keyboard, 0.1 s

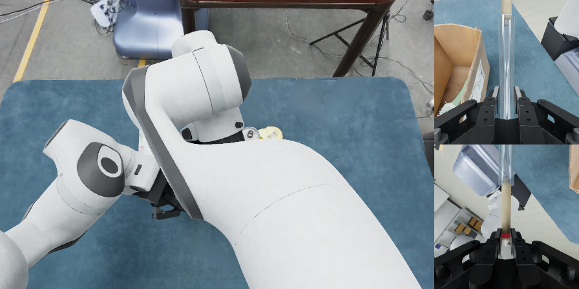R 62 575 108, 31 58 -75, 66 44 61, 12. L -57 696 138, 67 70 -23, -32 0 -95, 19. Camera 873, 1 92 39, 100 -1 0

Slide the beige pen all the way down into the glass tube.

R> a2 f2 w1 x12 L> x19
